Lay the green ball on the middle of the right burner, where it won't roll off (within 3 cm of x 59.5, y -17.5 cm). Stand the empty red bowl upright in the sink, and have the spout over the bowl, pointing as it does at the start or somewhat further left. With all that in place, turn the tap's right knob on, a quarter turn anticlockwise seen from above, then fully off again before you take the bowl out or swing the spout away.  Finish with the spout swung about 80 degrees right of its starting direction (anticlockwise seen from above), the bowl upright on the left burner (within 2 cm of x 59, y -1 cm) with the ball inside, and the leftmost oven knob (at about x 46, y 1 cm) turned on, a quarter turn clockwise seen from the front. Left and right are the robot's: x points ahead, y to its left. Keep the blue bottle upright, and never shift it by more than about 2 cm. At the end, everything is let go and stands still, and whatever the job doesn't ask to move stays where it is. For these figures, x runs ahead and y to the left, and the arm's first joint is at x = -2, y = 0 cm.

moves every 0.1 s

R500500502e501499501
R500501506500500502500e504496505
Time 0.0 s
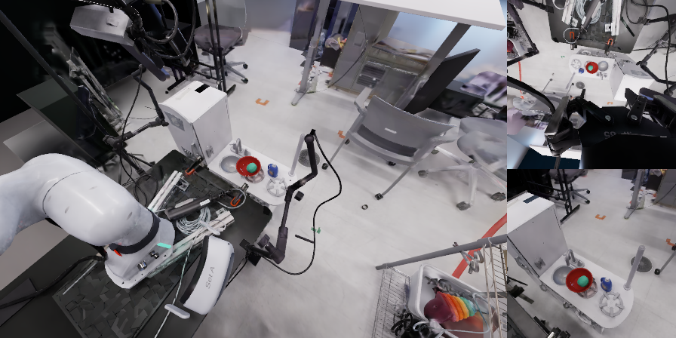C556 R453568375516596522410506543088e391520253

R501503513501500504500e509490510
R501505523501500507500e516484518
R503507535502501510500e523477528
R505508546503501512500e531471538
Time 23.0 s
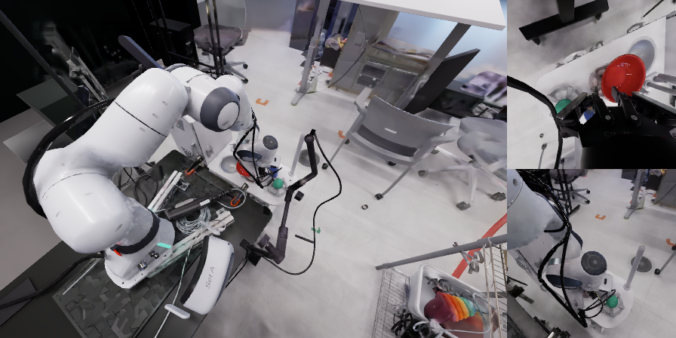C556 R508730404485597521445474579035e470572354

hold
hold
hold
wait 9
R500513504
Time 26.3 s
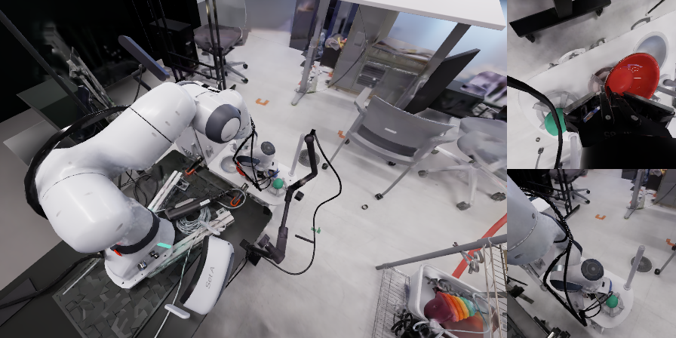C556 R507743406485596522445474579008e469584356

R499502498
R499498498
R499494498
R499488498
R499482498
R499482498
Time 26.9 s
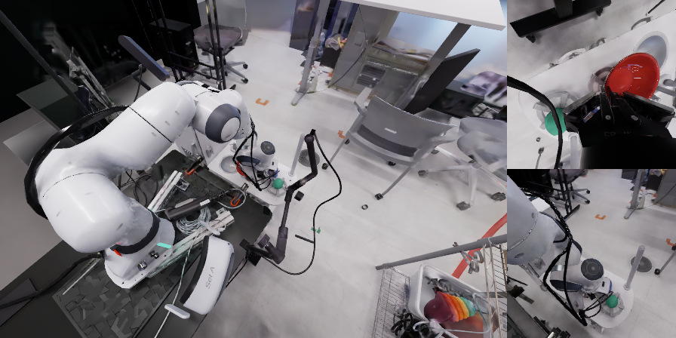C556 R507742407486597521445474579008e469584356

R499482498
R499483498
R498483497
R498485497
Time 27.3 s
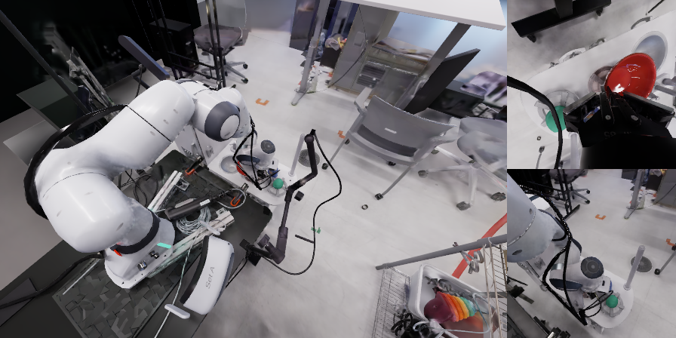C556 R507740407486597521445475579007e469582356

R497488497
R497493498
R498497499
hold
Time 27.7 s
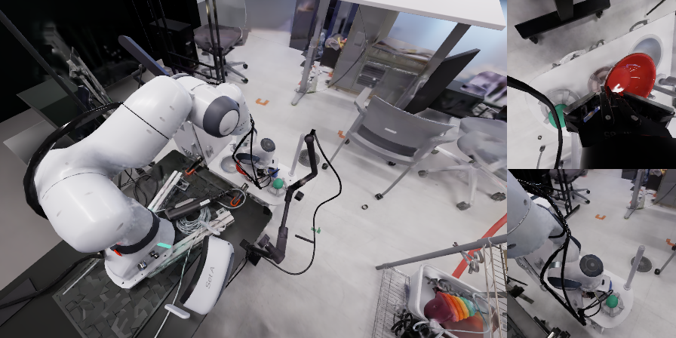C556 R507738406486597521445475579007e469579356

R500502501
R501502502
R501502502
R502502502
R502502502
R502502502
R501502503
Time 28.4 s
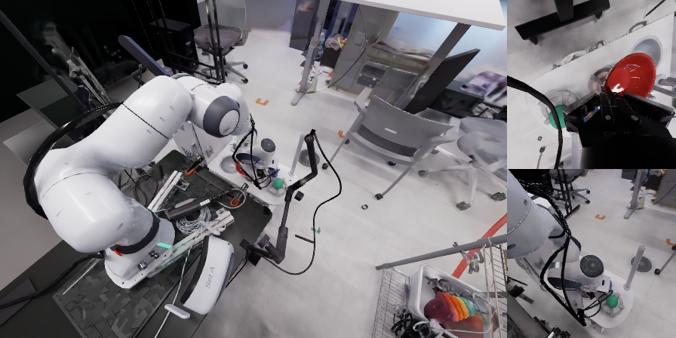C556 R506738405485597521445474579007e469579356

R501502503
R501502503
R501502503
R500502502
R500503501
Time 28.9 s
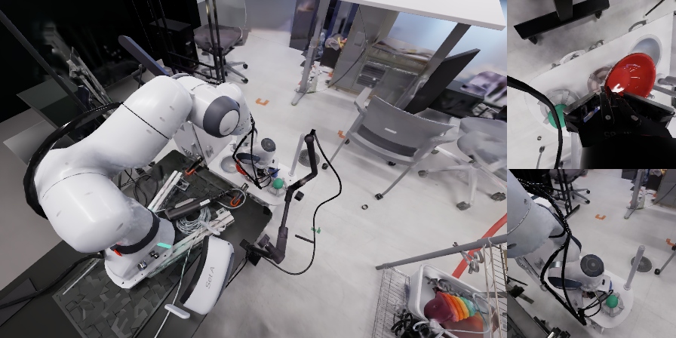C556 R507737406485597521445474579007e469579356

R500503500
R500503500
R501502500
hold
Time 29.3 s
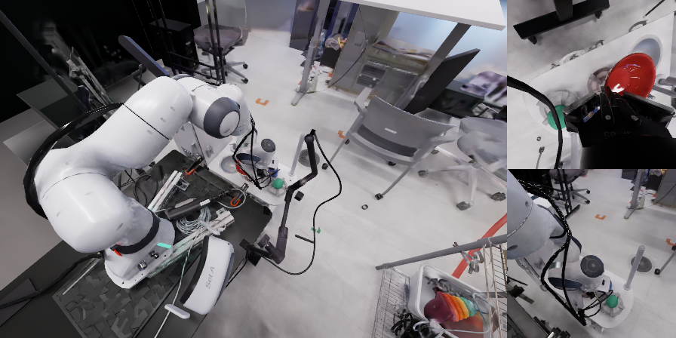C556 R507738406485597521445474579007e469579356

hold
hold
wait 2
R485500497501500501493
R470501494503500502493
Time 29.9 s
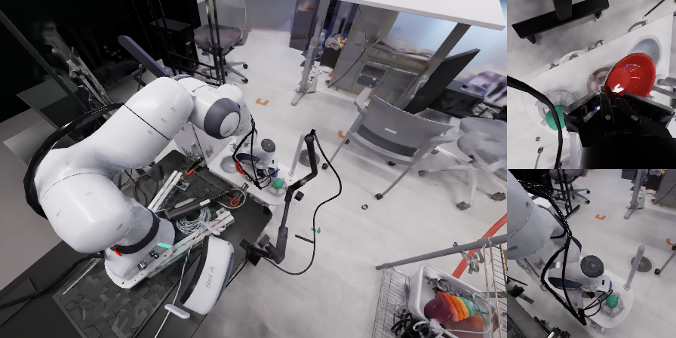C556 R505738407484596522444473578007e470579356

R463501491503501502493
R458503491503501502493
R455503493
R462502495501501500493
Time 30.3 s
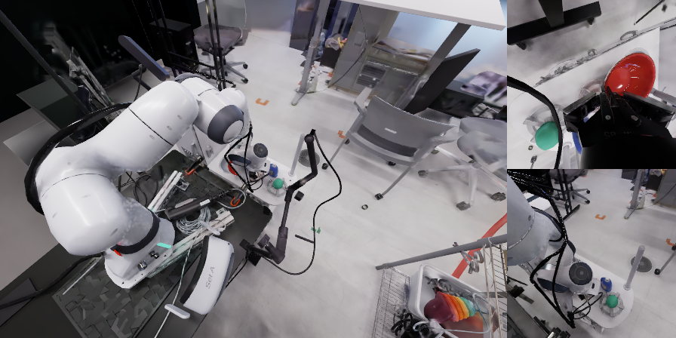C556 R495740406481595526445468577007e472579353

R463505502
R463508508
R470508508
R475509514
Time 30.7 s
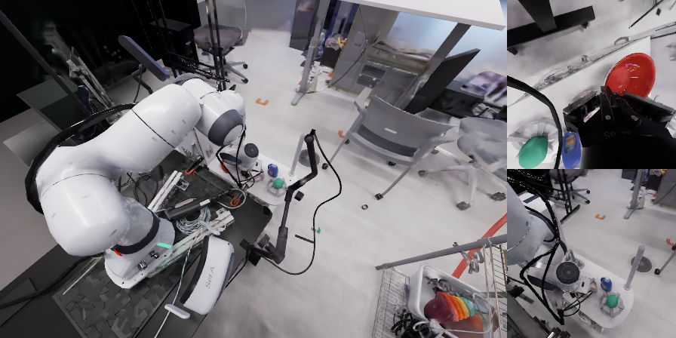C556 R482742410479594528446465577007e471581354

R481510520498501498493
R487509530498502497493
R491509536498503497493
R495507526498503498493
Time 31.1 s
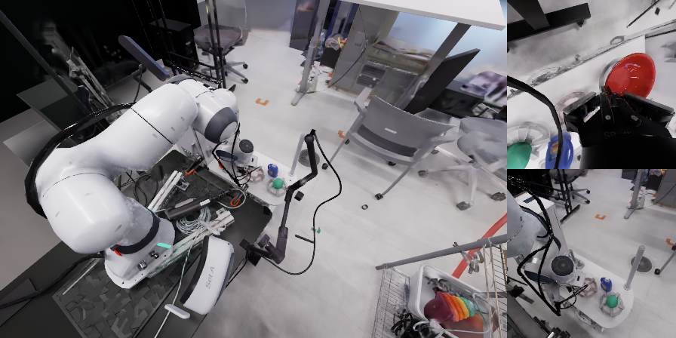C556 R478743417480594528445465576007e467584358

R497511521498502498493
R499515516498502499493
R501520509498502500493
R501523504497502500493
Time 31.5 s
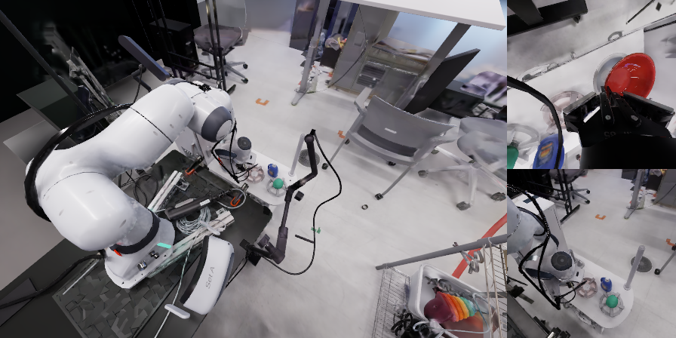C556 R477746424481594528445466576007e462588361

R501522501497502500493
R501520500497502500493
R500517500
R500515501
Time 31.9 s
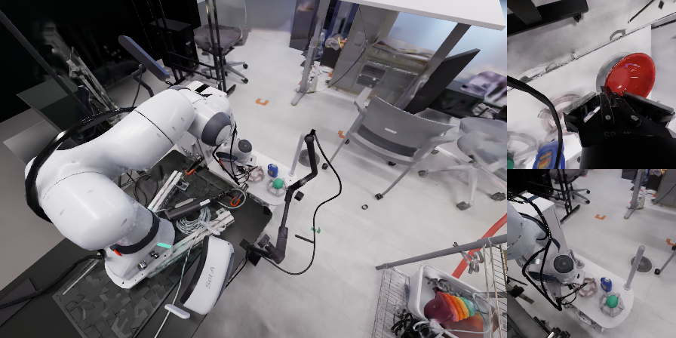C556 R477751424481594528446466577007e461593362

R500512501
R500512500
R500512500
R499511499
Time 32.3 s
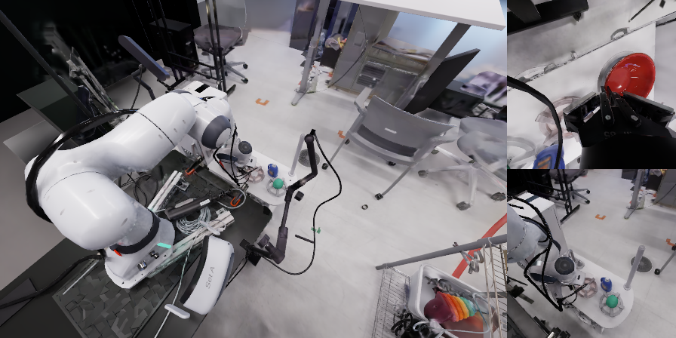C556 R477754424481594528446466577007e461596362

R499509499
R499506499
R499504500498501499523
R499503500498500499523
